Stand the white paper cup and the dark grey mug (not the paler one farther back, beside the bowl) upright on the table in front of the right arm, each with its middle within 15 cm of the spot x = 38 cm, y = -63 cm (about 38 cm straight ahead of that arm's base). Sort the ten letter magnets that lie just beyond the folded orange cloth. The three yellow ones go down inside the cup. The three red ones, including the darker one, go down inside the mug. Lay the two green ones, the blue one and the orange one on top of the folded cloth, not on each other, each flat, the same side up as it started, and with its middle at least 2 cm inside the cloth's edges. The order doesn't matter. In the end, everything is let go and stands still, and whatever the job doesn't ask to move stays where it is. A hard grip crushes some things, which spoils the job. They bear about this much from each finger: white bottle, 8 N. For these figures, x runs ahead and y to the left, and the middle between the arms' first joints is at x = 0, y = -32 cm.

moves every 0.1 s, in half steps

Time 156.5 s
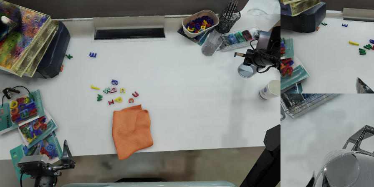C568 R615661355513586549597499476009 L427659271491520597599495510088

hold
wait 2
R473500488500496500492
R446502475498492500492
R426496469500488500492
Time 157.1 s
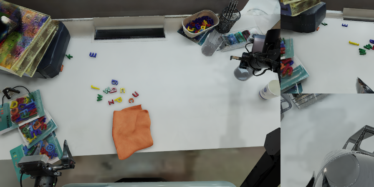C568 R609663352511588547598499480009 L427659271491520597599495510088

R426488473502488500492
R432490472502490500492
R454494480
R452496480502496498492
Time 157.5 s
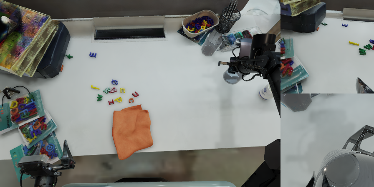C568 R596662347507588548599499487009 L427659271491520597599495510088

R444496477502494498492
R432496470500492498492
R449494482502494500492
R454496480502494500492
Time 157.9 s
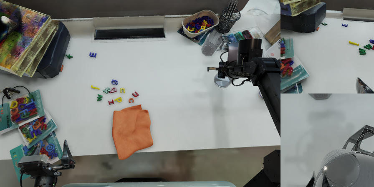C568 R585662342504588548600499492009 L427659271491520597599495510088

R448498473500494500492
R433498468500492498492
R448496479500494500492
R454496480500496500492
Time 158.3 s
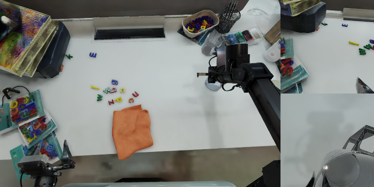C568 R574662337502588547600499498009 L427659271491520597599495510088

R448498473500494498492
R431498466500492498492
R448498475500494500492
R454498478500496500492
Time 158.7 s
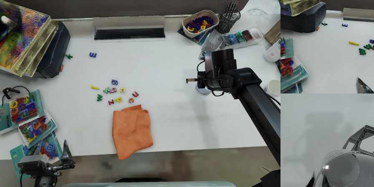C568 R563661332499588547600499503009 L427659271491520597599495510088

R448500473500494498492
R433500466500492498492
R452500476
R460504480500496500492
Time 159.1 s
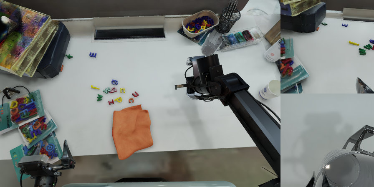C568 R552662327496589546600499509009 L427659271491520597599495510088

R462506481500494498492
R458506478500492498492
R475502488
R489512493
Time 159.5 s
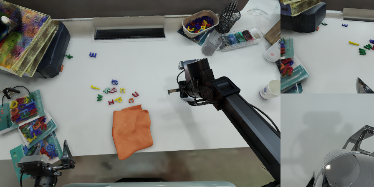C568 R546663324495589545599499513009 L427659271491520597599495510088

R492520495
R490522495
R494514499
R500514502
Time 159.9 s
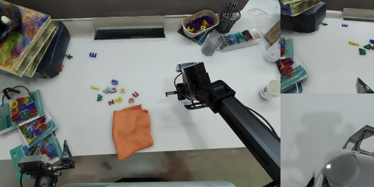C568 R544666323494589545599499513009 L427659271491520597599495510088

R502516500
R502520500
R502518500
R502516502
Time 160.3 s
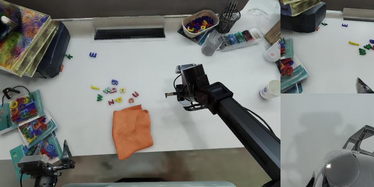C568 R544668323495589546599499513009 L427659271491520597599495510088

R502514500
R502512500500502498528
R502508500500502498528
R502506500500502498521
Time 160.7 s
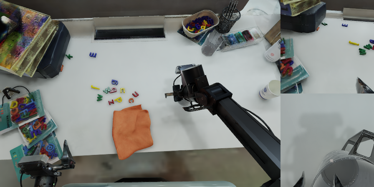C568 R544669323495588546599499513034 L427659271491520597599495510088

R502506498
R502508498
R502506498
R500504498
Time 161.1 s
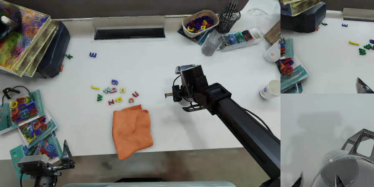C568 R544670323496589546599499512035 L427659271491520597599495510088

hold
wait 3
R502470496
R503438492
R527414484502504500500
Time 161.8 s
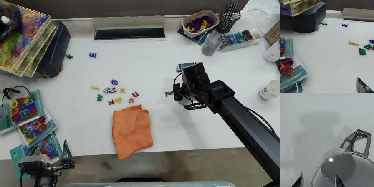C568 R545663322496589546599498512035 L427659271491520597599495510088

R552410476504510500500
R574444476502516498500
R578474479504516498500
R578492481504516498500
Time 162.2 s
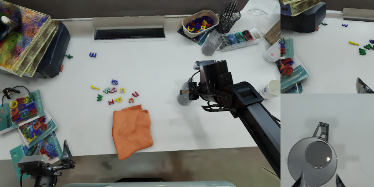C568 R557654318501588548600498502035 L427659271491520597599495510088

R555492489504512498500
R553490495506512499500
R563492489506512499500
R577492487508516499500
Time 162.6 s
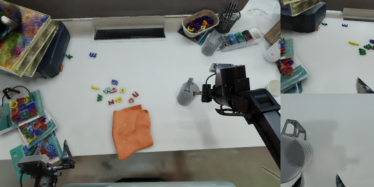C568 R570654316507587550600497492035 L427659271491520597599495510088

R553490493506510499500
R551492494506510499540
R561492489506510501540
R577490487508514499539
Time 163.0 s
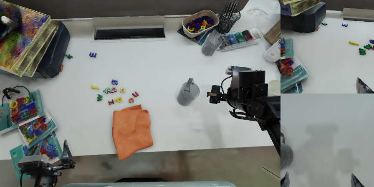C568 R582653313512585551598497482074 L427659271491520597599495510088

R551490492506508501520
R549492492506508501508
R559492491506510501500
R575492489508516499500
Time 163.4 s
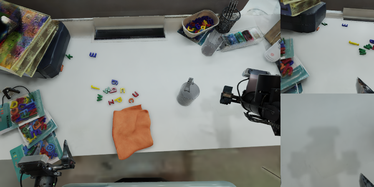C568 R594652311517583552596497473087 L427659271491520597599495510088

R551492492506510499500
R551492492506508499500
R561492491506510499500
R575490489508514499500
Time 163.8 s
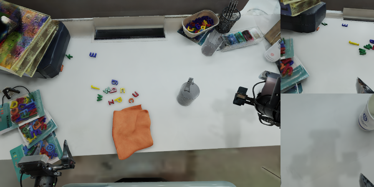C568 R606652309523582553593497464087 L427659271491520597599495510088

R551490492506508499500
R549490492506508499500
R559492491508510499500
R575492489508514499500
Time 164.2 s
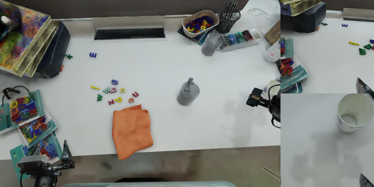C568 R617651306528580553590497456087 L427659271491520597599495510088

R553490495506508499500
R549492494506508499500
R551490496506508499500
R557490495506510499500
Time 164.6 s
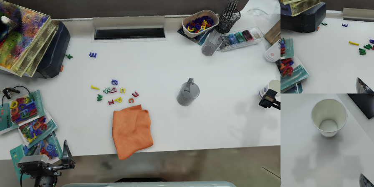C568 R628651304533579552586498449087 L427659271491520597599495510088

R546490498506506499500
R536490499506504499500
R520490504
R516490503504500498500
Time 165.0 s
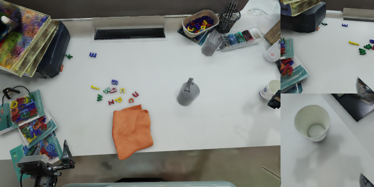C568 R634651303535578552583498445087 L427659271491520597599495510088

R516490503504502498500
R518490502
R518492502504502498500
R518492502
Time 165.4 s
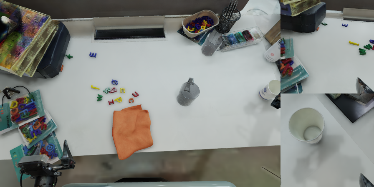C568 R637650302537578551582499443087 L427659271491520597599495510088

R518492504504500498500
R516490503504500498500
R510490505
R503492506
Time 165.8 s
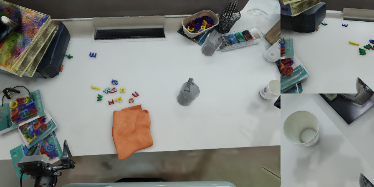C568 R639650302538577551581499442087 L427659271491520597599495510088

R501492506
R501492506
R501492506
R502494504
R502494504
